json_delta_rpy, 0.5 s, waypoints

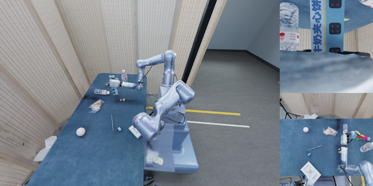R 523 -240 182, 33 -80 -50, 92 39 0, 50, tips -17 96 111, -35 138 128, -33 76 79, -49 76 68, -62 75 55. L 124 175 45, 48 -80 -35, -17 31 -94, 74, tips 8 82 126, 23 144 140, 30 74 94, 41 75 75, 56 74 64. Camera 164 631 852, 7 -73 -68, -100 -9 0

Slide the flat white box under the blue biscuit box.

{"right": {"position": {"x": -32.1, "y": 54.3, "z": 15.7}, "rotation": {"roll": 7.6, "pitch": 11.0, "yaw": 11.8}, "grip": 0.35, "thumb": {"thumb_x": -0.1, "thumb_y": -0.3, "thumb_z": 0.4}, "index": {"index_x": 0.0, "index_y": 0.1, "index_z": 0.0}}, "left": {"position": {"x": 48.8, "y": -24.4, "z": 11.2}, "rotation": {"roll": 3.5, "pitch": 3.3, "yaw": -8.5}, "grip": 0.77, "thumb": {"thumb_x": -0.1, "thumb_y": 0.5, "thumb_z": -0.3}, "index": {"index_x": 0.0, "index_y": -0.6, "index_z": 0.1}}}
